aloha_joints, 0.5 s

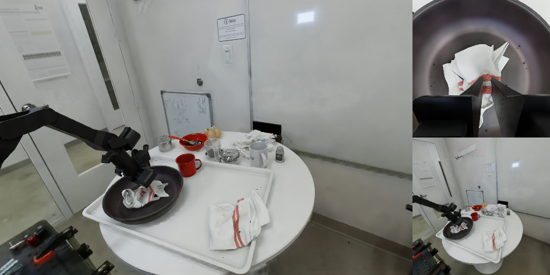R joints 12 130 83 -22 5 12, 475 88 85, 36 -2 -93, -1 -100 2, 7. Camera 134 -527 554, 70 57 -43, 57 -81 -14
[0.216, 2.277, 1.447, -0.389, 0.092, 0.203, 0.09]

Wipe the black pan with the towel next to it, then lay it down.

[0.286, 2.330, 1.532, -0.473, 0.089, 0.266, 0.00]
